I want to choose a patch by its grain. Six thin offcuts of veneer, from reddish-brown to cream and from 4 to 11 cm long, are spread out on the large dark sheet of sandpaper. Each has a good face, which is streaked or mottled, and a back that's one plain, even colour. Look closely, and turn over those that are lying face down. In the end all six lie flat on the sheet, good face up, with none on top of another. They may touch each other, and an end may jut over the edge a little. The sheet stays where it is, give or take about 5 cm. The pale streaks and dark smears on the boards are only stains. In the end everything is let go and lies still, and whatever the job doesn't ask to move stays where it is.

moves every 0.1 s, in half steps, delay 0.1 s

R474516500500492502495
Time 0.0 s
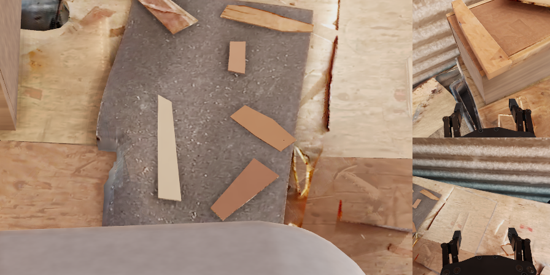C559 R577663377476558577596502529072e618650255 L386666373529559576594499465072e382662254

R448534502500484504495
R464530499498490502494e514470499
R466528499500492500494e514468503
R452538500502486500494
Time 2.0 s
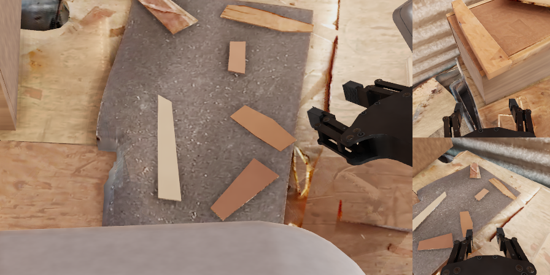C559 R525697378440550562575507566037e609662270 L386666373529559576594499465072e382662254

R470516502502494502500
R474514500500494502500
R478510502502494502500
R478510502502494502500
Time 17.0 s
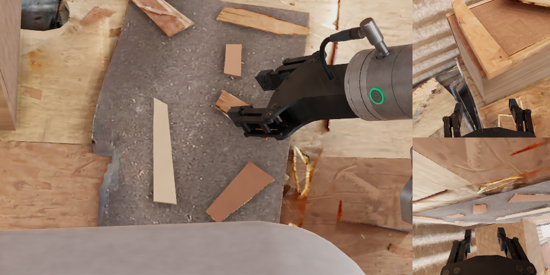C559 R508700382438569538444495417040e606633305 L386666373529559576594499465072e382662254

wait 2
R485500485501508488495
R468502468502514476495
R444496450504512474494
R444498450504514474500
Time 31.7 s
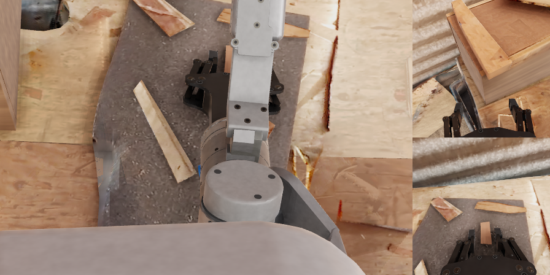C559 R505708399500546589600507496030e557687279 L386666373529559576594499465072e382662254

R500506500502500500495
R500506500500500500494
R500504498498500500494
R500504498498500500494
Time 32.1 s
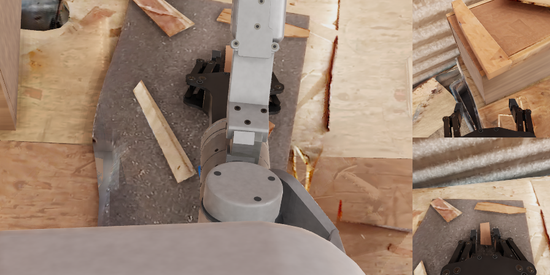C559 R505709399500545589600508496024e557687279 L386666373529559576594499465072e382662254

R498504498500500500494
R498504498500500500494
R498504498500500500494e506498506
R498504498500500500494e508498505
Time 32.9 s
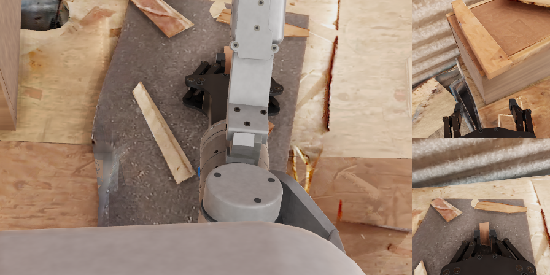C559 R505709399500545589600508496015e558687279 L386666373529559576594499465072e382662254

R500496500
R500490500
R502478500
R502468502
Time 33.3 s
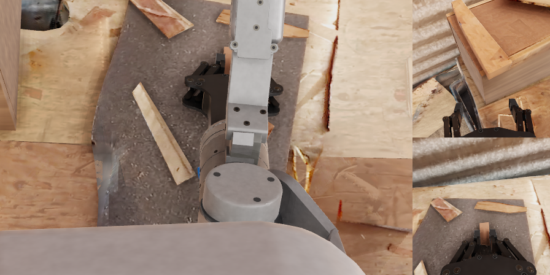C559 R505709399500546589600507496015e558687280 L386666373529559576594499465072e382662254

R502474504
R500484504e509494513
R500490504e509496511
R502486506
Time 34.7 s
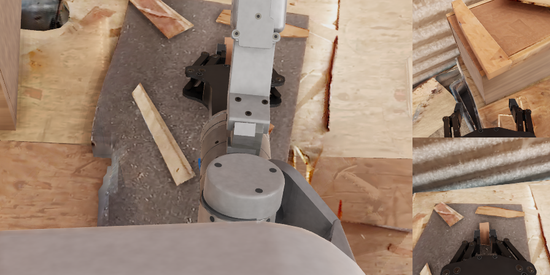C559 R504706399498548588600508498015e560686282 L386666373529559576594499465072e382662254

R502478532479480512500
R499490534479480512500
R506496524494460470500
R507496512509436433500e594432579
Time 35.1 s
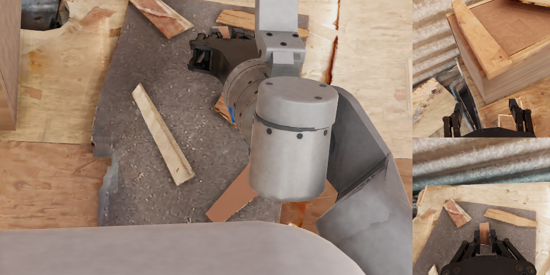C559 R503704403481560578598512515015e564681290 L386666373529559576594499465072e382662254

R508498505514428423500
R509494507518428422500
R508494505520426422500
R510496505520426424500
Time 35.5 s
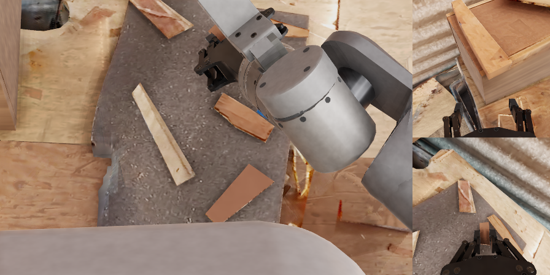C559 R502704403474564572570461560015e582663306 L386666373529559576594499465072e382662254

R511494509523424426500
R509492509525422428500
R511494509527422430500
R511494507527422432500
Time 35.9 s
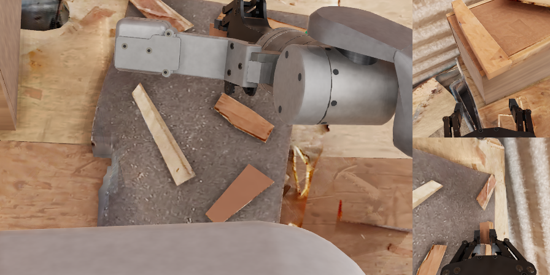C559 R502704403468568566498430571015e588637318 L386666373529559576594499465072e382662254

R511496507529422434500
R504494506529422436500
R506498504529422438500
R504496506532418440500
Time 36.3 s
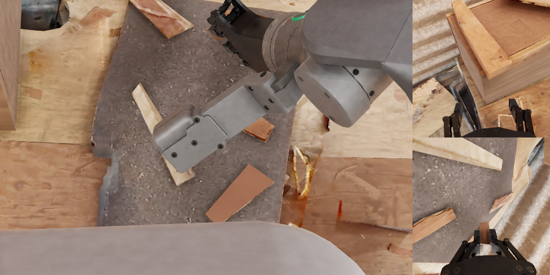C559 R503704403463571561431436533015e586620322 L386666373529559576594499465072e382662254

R506498506534418441500
R504496506536420443500
R504498504536420445500
R502498504536418447500e486480503
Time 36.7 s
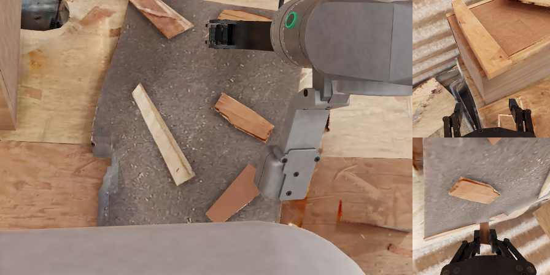C559 R503704403458572555410472467015e581610324 L386666373529559576594499465072e382662254

R510504497520454468500e510506497
R513512489504492494500
R511514481
R509512483
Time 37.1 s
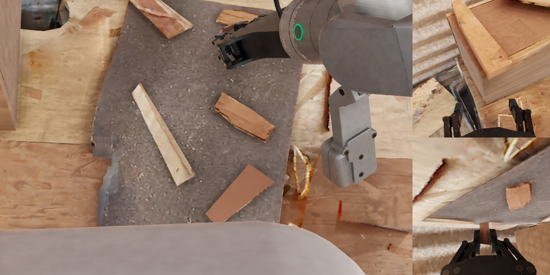C559 R505705402457574551420494441015e581608324 L386666373529559576594499465072e382662254

R505506492500500500520e518514495
R502502498500500500520e514514497
R500502498498502502513
hold
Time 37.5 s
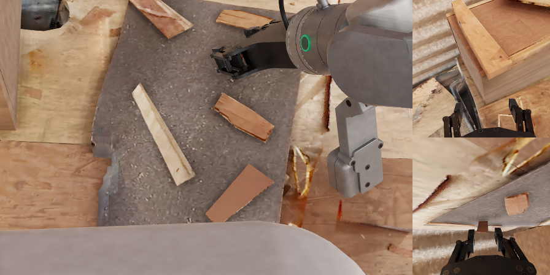C559 R506706400456574551420494441032e584610323 L386666373529559576594499465072e382662254

hold
hold
hold
R509490485
R520476470
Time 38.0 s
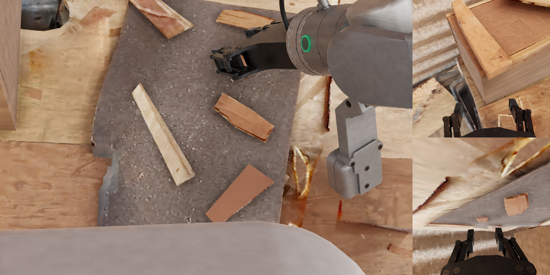C559 R506706399456574551419493441033e584610323 L386666373529559576594499465072e382662254

R517480481
R506490496
hold
R502498504
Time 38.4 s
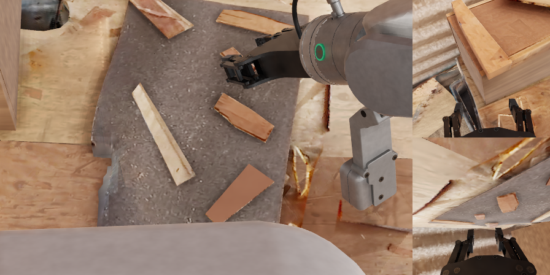C559 R508703396456574551419493441033e588607320 L386666373529559576594499465072e382662254

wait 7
R499492484490488495510
R498482468479476490510
R499478464479472490507
R499484458479472492500e500490498
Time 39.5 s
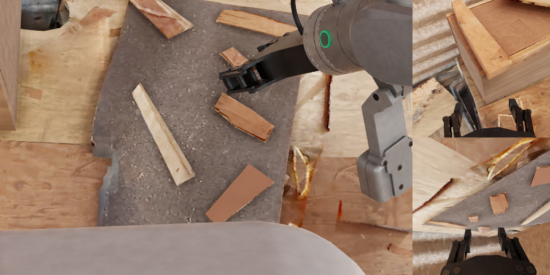C559 R508702391455581538427490433042e587604320 L386666373529559576594499465072e382662254

R500496448477472492500e498500500
R496500446475474494500
R498506444475472494500
R498504450480474495500
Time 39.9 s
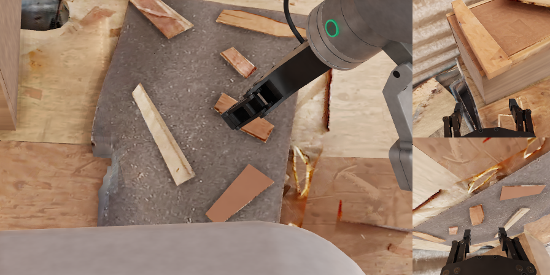C559 R508701379454588512442481421043e586602321 L386666373529559576594499465072e382662254

R500504472488486497500
R498506476488486497500e492516507
R500508470486482497500e491520509
R494508470486484499500
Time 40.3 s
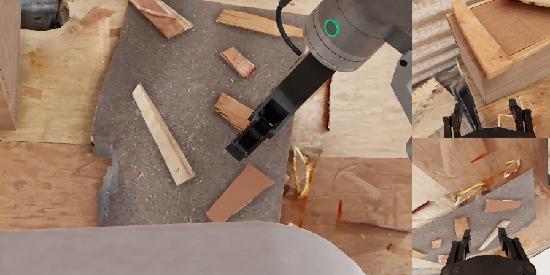C559 R508702372456590496453473416043e582603322 L386666373529559576594499465072e382662254

R497506480490490499500
R499508484492492499500
R501510482492490499500
R499508484490490501500
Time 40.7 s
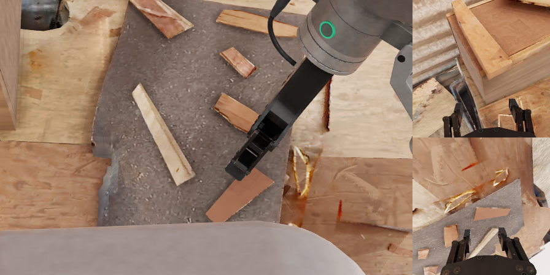C559 R508703367457589485460467415043e580604324 L386666373529559576594499465072e382662254

R497506486490490501500e490518507
R499508486492490499500e492520507
R495506484492492501500
R495504490511452513500
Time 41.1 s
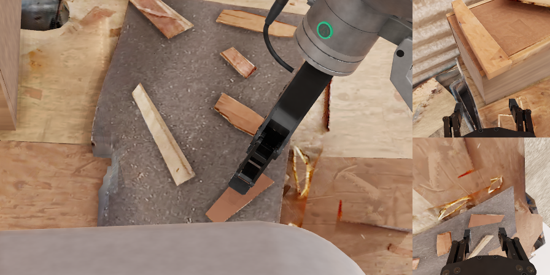C559 R508704364459588477466462414043e577606325 L386666373529559576594499465072e382662254

R498504496528412524500
R500504496530404528500
R500504498528404530500
R500504498529404534500
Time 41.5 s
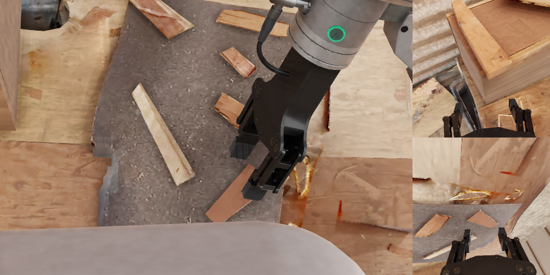C559 R508704364461586468529479407043e574608326 L386666373529559576594499465072e382662254

R496502498529406536500
R496502498516448521500
R496504498502490506500
R498502498
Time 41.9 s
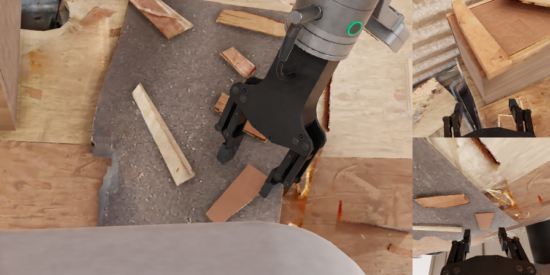C559 R508704364463585462573502432043e571612328 L386666373529559576594499465072e382662254

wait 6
R500506498
R500512498
R502516498
R502512500
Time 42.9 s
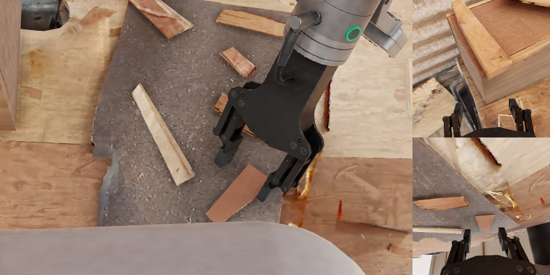C559 R507705363462585462573502431043e571613328 L386666373529559576594499465072e382662254

R502512500
R502514500
R502514498e488502503
R500512498e486502503
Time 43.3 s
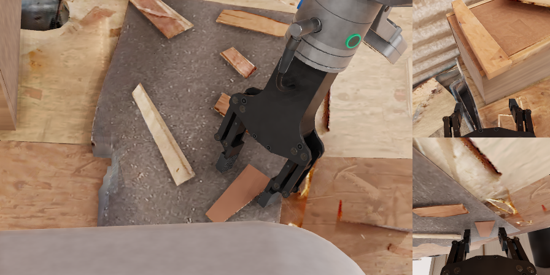C559 R507708363462584462573502431043e570614328 L386666373529559576594499465072e382662254

R502510502
R500500500
R500500500
hold
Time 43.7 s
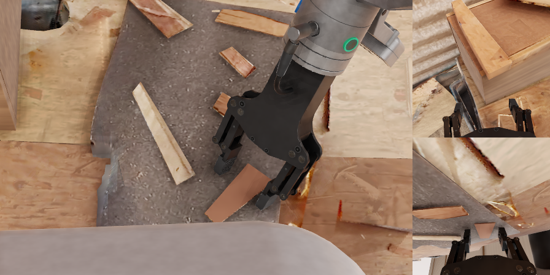C559 R507708363462584462573502432043e569614328 L386666373529559576594499465072e382662254

hold
R500504500500500500495
R500506500500500500495
R502504500500500500494
R502504498500500500494
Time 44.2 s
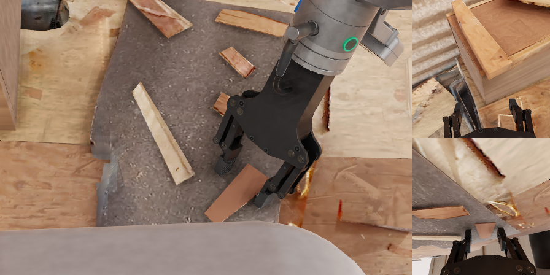C559 R507708363462584462573502432039e569614328 L386666373529559576594499465072e382662254

R502504498500500500494
R502504498500500500494
R502504500500500500494
R502504500500500500494
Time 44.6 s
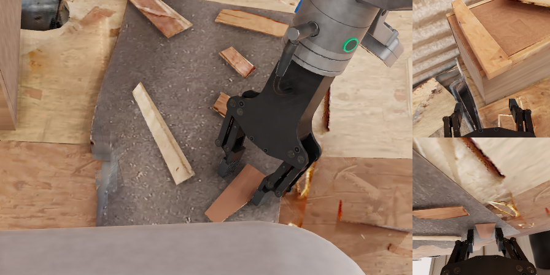C559 R507708363462584462573503431033e569614328 L386666373529559576594499465072e382662254

R502504500500500500494
R502504500500500500494
R502502500500500500494
R502502500500500500494
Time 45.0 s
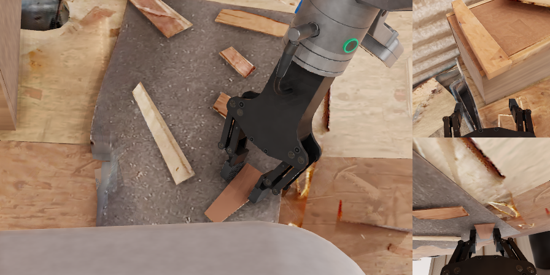C559 R507709363462584462573503432025e569614328 L386666373529559576594499465072e382662254

R502502500500500498494
R502502500500500498495
R502502500500500500495
R502496500500500500507
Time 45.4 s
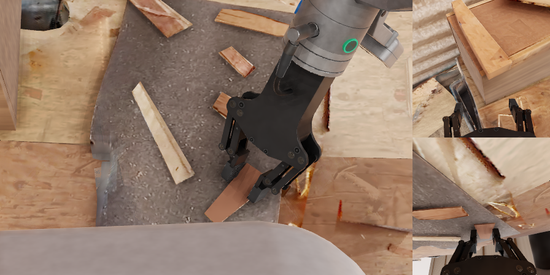C559 R507709363462584462573502432024e569614328 L386666373529559576594499465072e382662254

R502490500
R502480500
R500470500
R498478502
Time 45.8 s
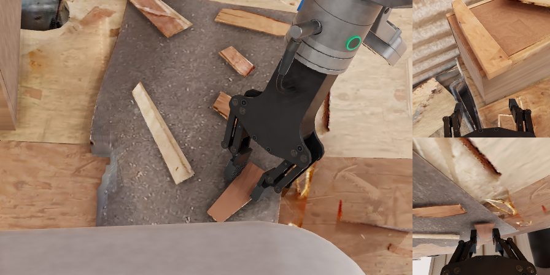C559 R507707363462584462573502432024e570613328 L386666373529559576594499465072e382662254

R496488502
R498494500
R498494500
R498494500
R498494500
hold
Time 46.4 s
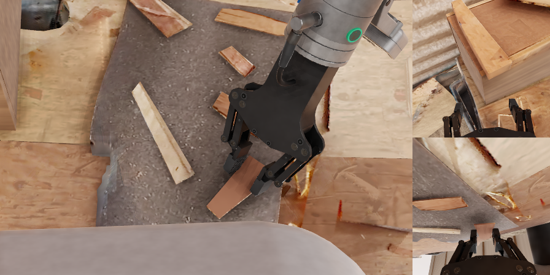C559 R507705363462584462573502432024e571612328 L386666373529559576594499465072e382662254

hold
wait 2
R485484491499506514500
R471468484500512528500
R460464477501514534500
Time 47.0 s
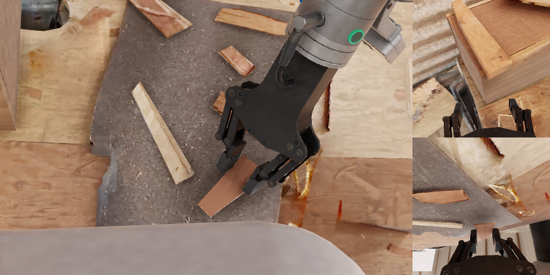C559 R505703362455581464570507429024e574611327 L386666373529559576594499465072e382662254

R452464469499514534500
R451472467499514534500
R454478469501514534500
R476492478467538510500
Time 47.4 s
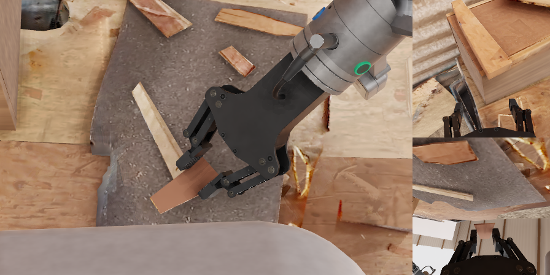C559 R495696358432567471558524422024e584611323 L386666373529559576594499465072e382662254

R495500488431562489500
R502504498422566482500
R504506494420564482500
R502506496418562482500
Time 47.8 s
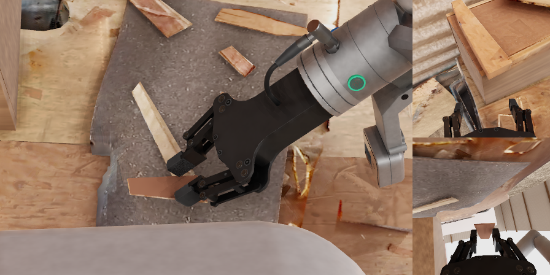C559 R493694356423558474517479404024e588613321 L386666373529559576594499465072e382662254

R502506498419562484500
R502504500419560484500e516528493
R504506498415558484500e515530491
R500504500415556486500
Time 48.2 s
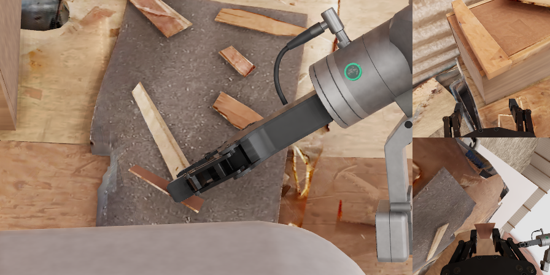C559 R493694355418552476472426438024e590616320 L386666373529559576594499465072e382662254

R502506500415554486500
R504506500413552486500
R508510497409552487500
R506510498403552485500
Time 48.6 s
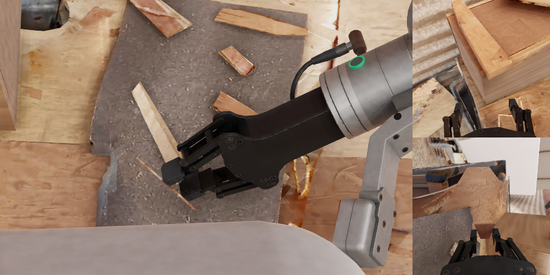C559 R492693356413544480454412508024e591618320 L386666373529559576594499465072e382662254

R506508498395554486500
R506508500383556485500
R508508499371560485500e506510498
R508504499358562484500e527534486
